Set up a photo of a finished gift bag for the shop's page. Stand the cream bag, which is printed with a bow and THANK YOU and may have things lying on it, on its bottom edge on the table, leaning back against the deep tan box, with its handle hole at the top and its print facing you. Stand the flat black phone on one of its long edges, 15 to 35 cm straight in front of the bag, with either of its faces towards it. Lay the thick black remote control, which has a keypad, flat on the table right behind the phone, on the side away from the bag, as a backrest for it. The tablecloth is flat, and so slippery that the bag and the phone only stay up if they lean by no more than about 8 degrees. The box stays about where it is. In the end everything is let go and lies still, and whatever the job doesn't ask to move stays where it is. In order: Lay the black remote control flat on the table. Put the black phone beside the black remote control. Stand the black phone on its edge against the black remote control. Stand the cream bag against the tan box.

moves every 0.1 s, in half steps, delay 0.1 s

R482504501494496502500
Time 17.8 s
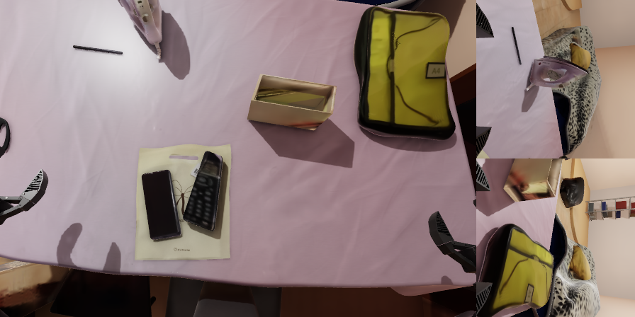C581 R614662259473529592596501528094e577686156 L397662283545528584588501452095e404681165

R464508500490494505500
R432516502483486509500
R410522502475482514500
R386526503471478516500
R370528502467474518500
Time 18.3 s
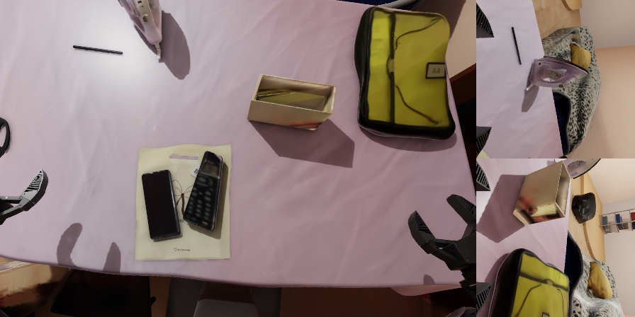C581 R600666260462540583592515535094e582684156 L397662283545528584588501452095e404681165

R366530502467474518500e552480533
R370530504475472516500
R424516503480486507500
R424516503474494506500e606424497
R404520498464496506500e615414519
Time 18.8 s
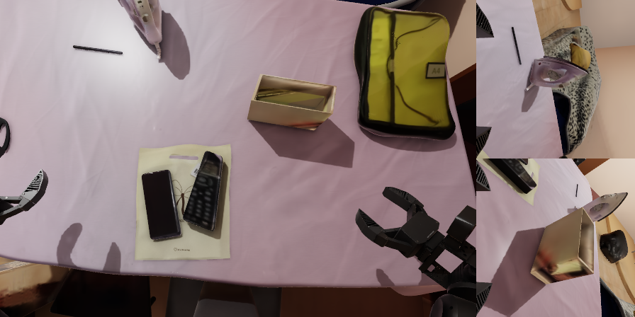C581 R572673261441549564581535547094e593679160 L397662283545528584588501452095e404681165

R355526493456496505500e624398530
R323526489452498503500e635376544
R303534484444510500500e629368568
R296546479435522494500e607380606
R296566471429536484500e565416644
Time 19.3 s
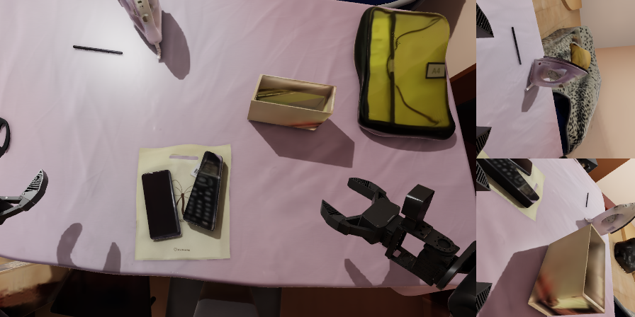C581 R550675266438554556578538550094e607668165 L397662283545528584588501452095e404681165

R305590462422548473500e503472676
R313610454419558457500e435520706
R314618444420560443500e389522739
R305616434424556431500e386422816
R303612424429552422500e345310868
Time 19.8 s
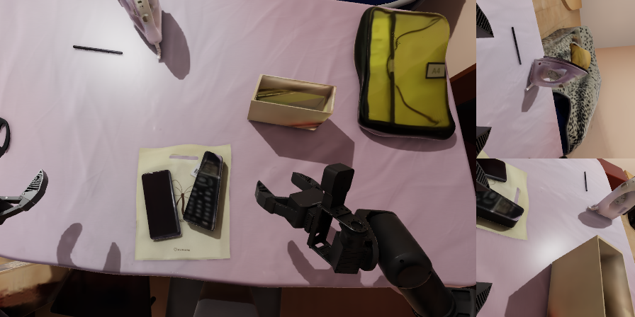C581 R517678272453568556587545519094e604664191 L397662283545528584588501452095e404681165

R335614428436550412500e302240857
R374628436444552399500e257218814
R439630454459548394500e267236741
R499616484480544399500e292274661
R543576517499534424500e363344583
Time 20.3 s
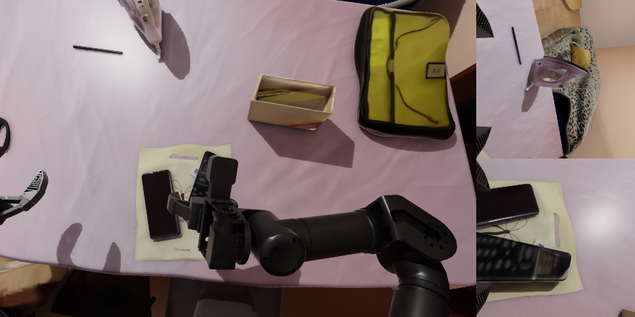C581 R479689260481593530597523489094e578644235 L397662283545528584588501452095e404681165

R536522530510514467500e449434523
R511502511504504494500
R502500502
hold
hold
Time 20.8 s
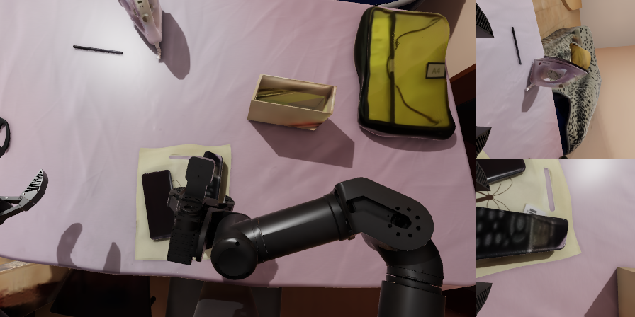C581 R484695263507594533598500479094e563626245 L397662283545528584588501452095e404681165

R501514510
R499530518
R499550520
R499562518e486496503
R501562510e484494503
R504552508
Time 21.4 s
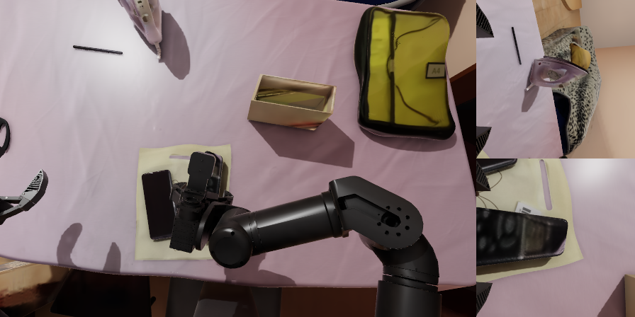C581 R484706267507594533598500479094e561628245 L397662283545528584588501452095e404681165

R502540504
R502530498
R500514500500500500482
R498506498500500500482
R498500500500500502485
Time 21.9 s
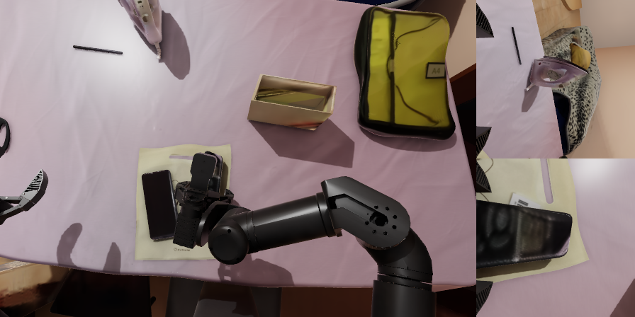C581 R484713268508594533598499479088e559629244 L397662283545528584588501452095e404681165

R498502498500500502493
hold
R498502496
hold
hold
R500500500500500500481
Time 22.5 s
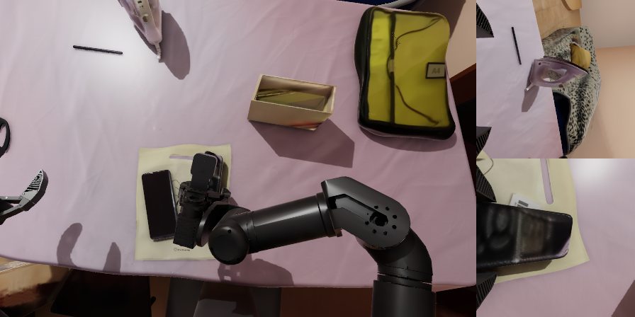C581 R484713268507594533598500479076e560630244 L397662283545528584588501452095e404681165

R500500500500500500481
R500500500500500500485
R500500500500500500486
R500500500500500500486
R500500500500500500486
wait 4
R500482500 L510506495494498500500
R500464500 L521514489488498499500
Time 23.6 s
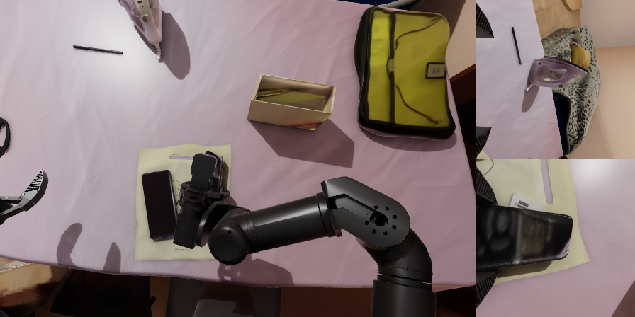C581 R484713267507594533598500479072e561629244 L397662283545529584588500453095e404680165

R514442493500486500490 L545522479478498499500
R529432482500470500490 L559530474470496500500
R552454465502450500490e587430488 L574534467464496500500
R565482452502436502490e603432476 L582538463460496499500
R581498445500434498490 L586534461464496500500
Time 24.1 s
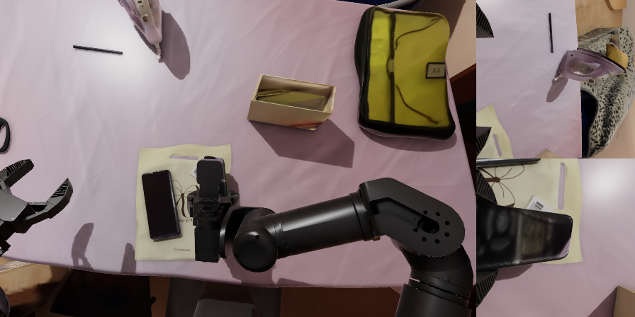C581 R491702261497594533600501507072e573618243 L409672276542550576590486460095e400679166

R550496469500462498490 L553516481480496503500
R548496471502462498490 L550532467466488502500e404418496
R559496456502442500490 L567546452452480505500e370366480
R579498447500434498490 L586552438442474506500e355330487
R579496447502434498490e586478434 L597564424430466508500e354314511
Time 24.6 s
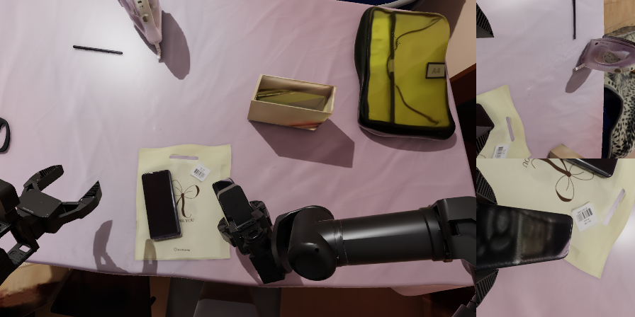C581 R505702249481594528584501554072e593608233 L421676274539561569592484463095e389670169

R581498449502434498490e584490429 L601580410419454511500e365310551
R575498447500434500490 L594598400411446516500e382314596
R573498449502436500490 L587614390403442522500e401310644
R561516458502450498490 L581622381404446528500e430284699
R550532465500460498490 L567618382412452534500e484226754
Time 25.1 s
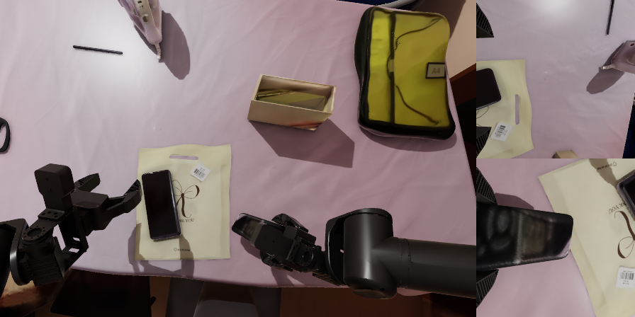C581 R524703235468594513537500593072e612605217 L441681270525579556597478488095e371642180

R527542478498478500490e522536475 L548598399430460536500e542234758
R509546489e508540496 L529584416442464538500e589278741
R500536496 L518564437460474533500e598358682
R500522502 L519538459477486521500e577438615
R502510504502502500514 L515516479490498507500
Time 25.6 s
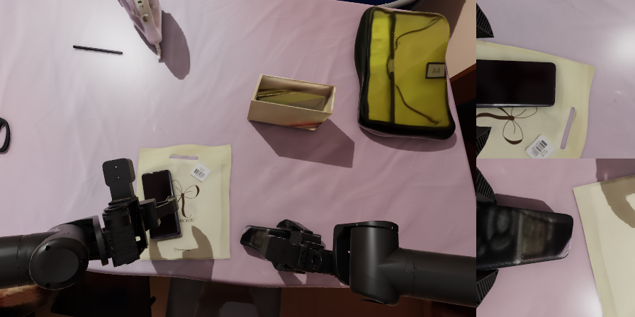C581 R529712231467594508524501597072e616611212 L452697256498598521598498520095e377602221

R502504504502502500514 L505504492
R500500504500500500512
R500500502500500500506
R500500504
R502500506
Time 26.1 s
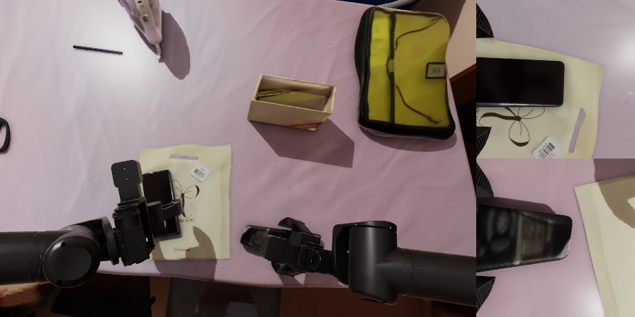C581 R529713231467594508524501597085e616612212 L453698254496598518598500520095e380601226

hold
hold
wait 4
R500482500 L500510502
R500466500 L500520506
R494438504500504502460 L497538512
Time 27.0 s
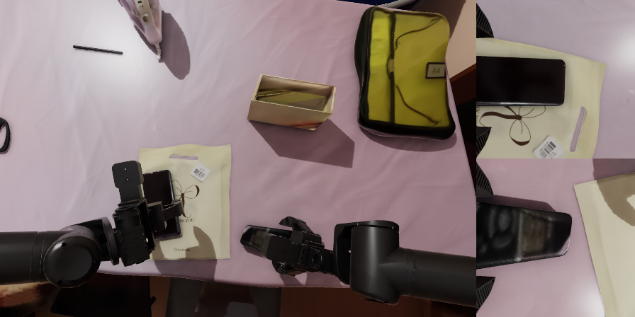C581 R529711232467594508525501597085e617611211 L454699254497598518598500519095e381601227

R491418509498508504460 L495550520
R474416532497526516460 L493554516
R461422547492544527474e516502471 L493552516
R457432557490554531487e516514475 L493546512
R455440555490554531494 L493542510e509524515
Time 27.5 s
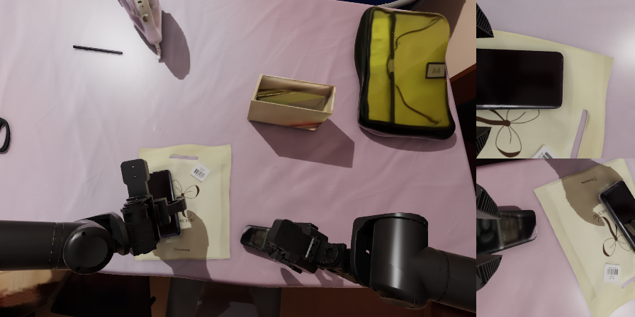C581 R523692237456589511547512588040e620606206 L454710256497598518598499519095e385604233

R457444551488554531500 L494530506e505520510
R457446551486554531500 L496520506
R457446551486554529500 L499512508
R457446549488552529500 L497510510
R460454537490544527500e500524504 L497506510502498500491
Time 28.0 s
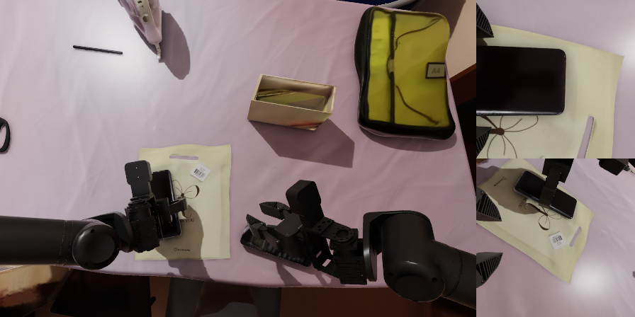C581 R511677252442577528576538552036e621609203 L453716256497598518598500519095e386608235

R465464524489536523500e499524508 L497502508502498502491
R475474516491524515500 L495502508502498502488
R482484507495514508500 L496502506500500502491
R490492501498506504500 L496500504500500500495
R494500494 L498500506
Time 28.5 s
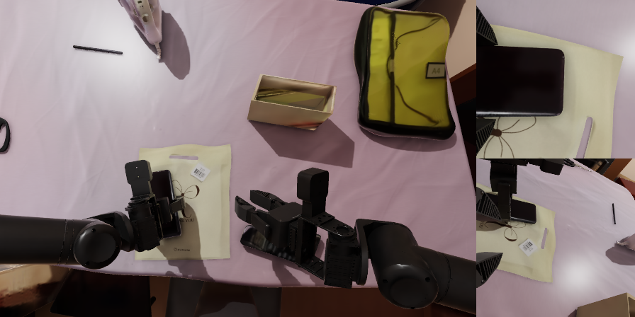C581 R506669259440570539580553529036e621612204 L453717257496598518598500519082e386608235

R498502494 L498500506
R498502496
R498502496
R498502496
R498500496
hold
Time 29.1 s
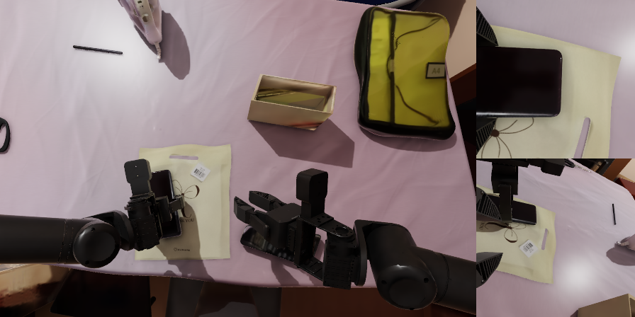C581 R505669258440570539580553529036e621612204 L453717257497598518598500519081e386608235

hold
hold
hold
L500500500500500500488
L500500500500500500488
L500500498500500500490
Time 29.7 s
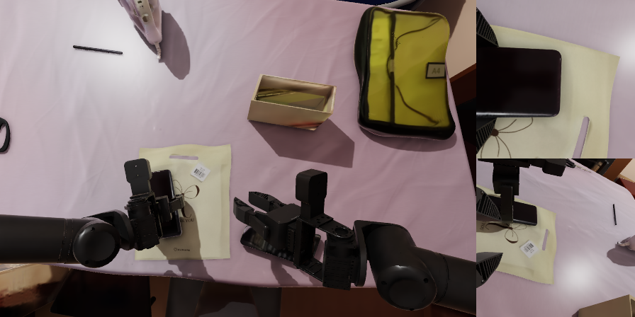C581 R505669258440570538580553529036e621612204 L453717258497598518598500519080e386607235

L500500498500500500490
L500502498500500500490
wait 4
L500486498
L500470498
L504442498
L510420493
L536408504507500482490
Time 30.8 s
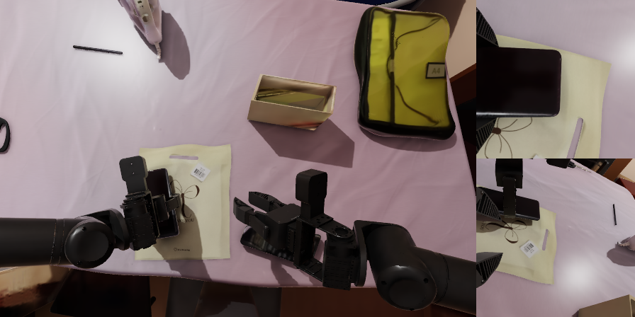C581 R505669258440570538580553529036e621612204 L452709258495598518598501521080e383606231

L563406510512498463490
L583430511515494449490
L593454514516494443490
L595470508514494443490
L595474508514494443490
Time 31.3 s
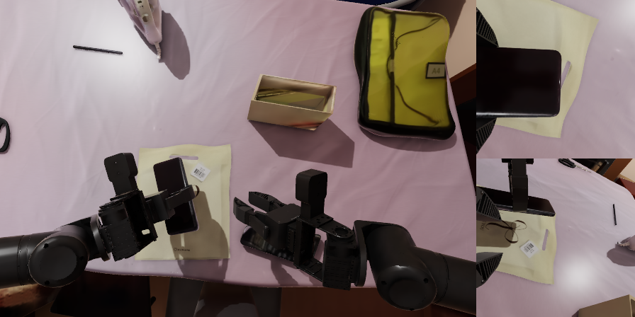C581 R505669258440570538580553529036e621612204 L469693263531590530589461523080e375608220

L592476504514494443490
L588478502513494445490e507538514
L578482499511496453490
L568484496508498461490
L548488493504498472490
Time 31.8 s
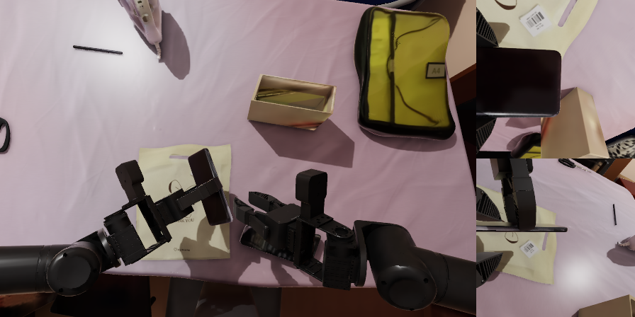C581 R505669258440570538580553529036e621612204 L491686267566561544559422520080e375616221

L532492496503498482490
L516496497501500492490
L508498498
hold
L502496500
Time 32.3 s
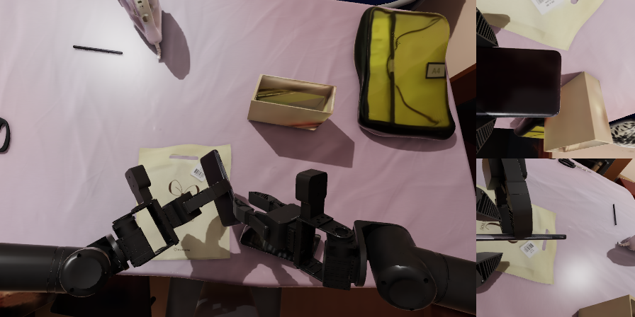C581 R505669258440570538580553529036e621612205 L496686267572553546550416519080e377619225

L502496502
L502496502
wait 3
R492512501500502500493
R484524501500500500493
R474544498498498500495
R470552502
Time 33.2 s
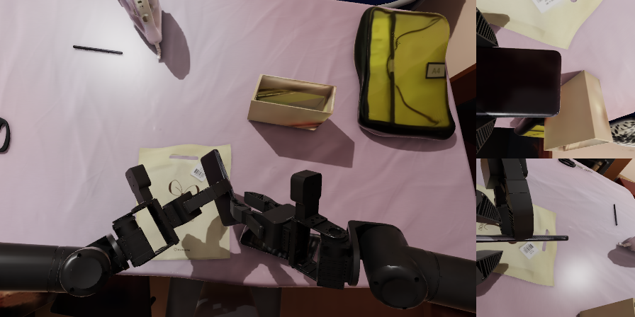C581 R502672258440570539580553529031e619613207 L496685267572552546550415519080e378619225

R476546500
R484534499
R492518502500502500469
R500508502500502500469
R502504502500500500479
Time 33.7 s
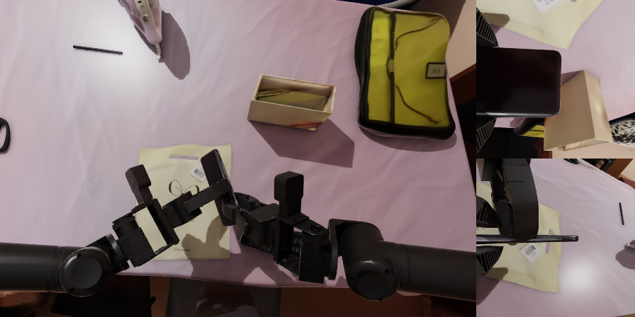C581 R498679259440570539580553529015e615618213 L496685267572552546550415519080e378619225

R500502498500500500491
R500502498500500500491
R500502498500500500491
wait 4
L500500498500500500514
L500500498500500500513
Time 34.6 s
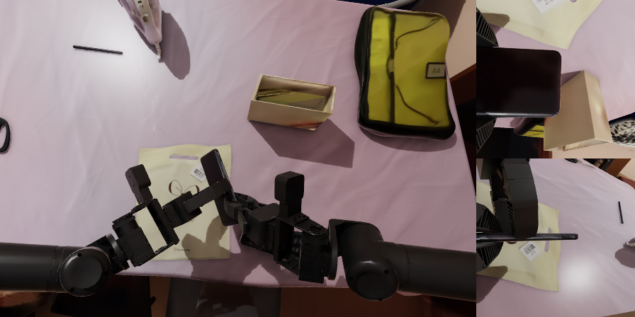C581 R498679259440570539580553529009e615618213 L496685267572552546550415519080e378619225

L500500498500500500511
R500496502 L500500498500500500505
R500496504
R500496504
R500498504
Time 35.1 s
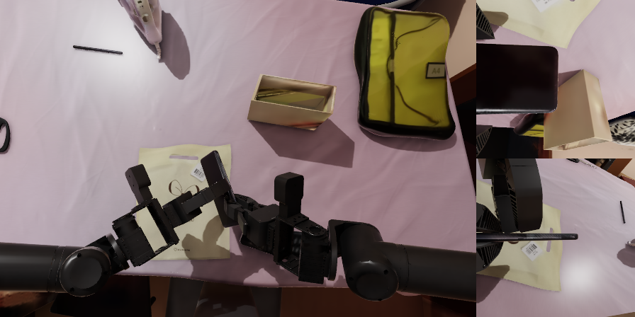C581 R498680258440570539580553528009e616618213 L496685267572552546550415518092e377619223

hold
L488490493
L473482488
R510502497504492498491 L445470483498502502500
R520504493508484494491 L425460479
R539510490513472487491 L399474490495512512460
R553514485519462485491 L382494497490524525460
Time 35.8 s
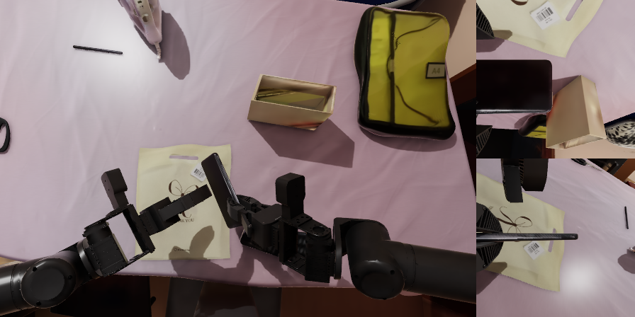C581 R500680257438570536578549538009e617616210 L484680261572556541553417518090e367622202

R569518484523456481491 L353508525488528535460e496522434
R575520479525450478491 L343512528488530537460
R579518479527448476491 L346514530488530535474
R579518479527448476491 L355518527486528535484
R575518475527448478491e522510438 L379544522488524531494
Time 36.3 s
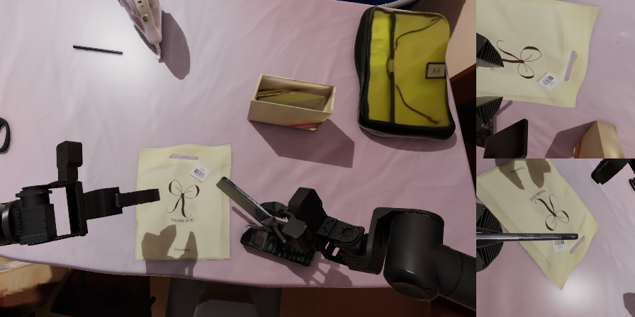C581 R518685251438575524557522579009e624612197 L452684261560579512578439508033e365624191

R572518471525448478491e520518433 L397568518490522527500
R560516472521456483491 L440586508491512517500
R551514475517462485491 L478590505496502506500
R533512478511472489491 L496572498
R519508483508482494491 L496550498
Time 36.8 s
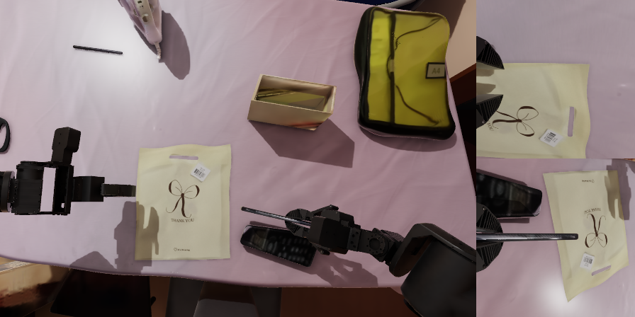C581 R534689246444582516522496598009e628615182 L437701263549587500587451499030e367619203

R507504490502490498491 L494524502
R499504492 L492510501
R498502496 L492502504
L492502504
L494502504
